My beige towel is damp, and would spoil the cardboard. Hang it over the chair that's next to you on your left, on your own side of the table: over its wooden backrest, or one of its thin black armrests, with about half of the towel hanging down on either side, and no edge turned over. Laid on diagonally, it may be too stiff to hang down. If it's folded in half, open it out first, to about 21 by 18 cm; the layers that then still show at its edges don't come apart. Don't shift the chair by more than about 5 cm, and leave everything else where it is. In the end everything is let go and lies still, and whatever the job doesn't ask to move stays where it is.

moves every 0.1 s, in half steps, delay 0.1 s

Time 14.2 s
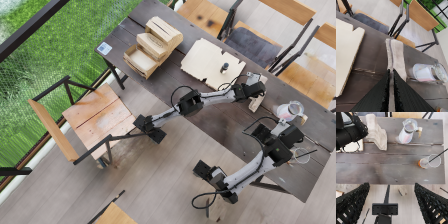C575 R615731291529588538580500440094 L626769369561561551579455459009

L486322515510488460493
L489342516510488463493
L491354514509490466493
L457342517509484466493
L460362517510484470493
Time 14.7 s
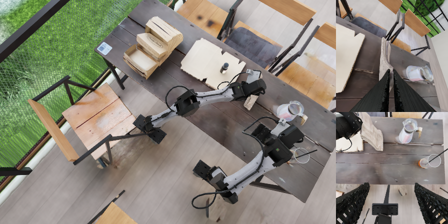C575 R615731291529588538580500440094 L624760368563558552577451460009

L431340518512480469493
L452344523512482466493
L465360523513484468493
L456370528513482470493
L433386527513478478493
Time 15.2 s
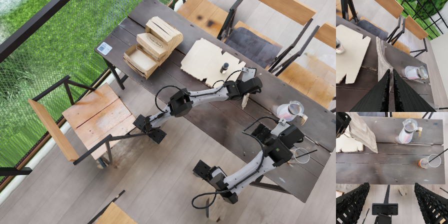C575 R615731291529588538580500440094 L615752368562557554578449463008

L413384527512476479493
L435376526514478475493
L456376525514482472493
L448386524514480475493
L425400523513478480493
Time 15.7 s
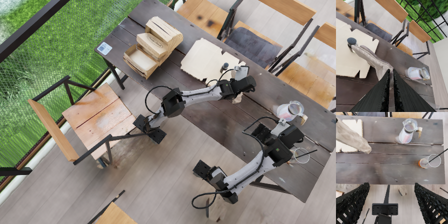C575 R615731291529588538580500440094 L604748369558557558581450468008

L405398526513476483493
L423388527515478479493
L421384528516478478493
L417394526516478481493
L403406524514476485493
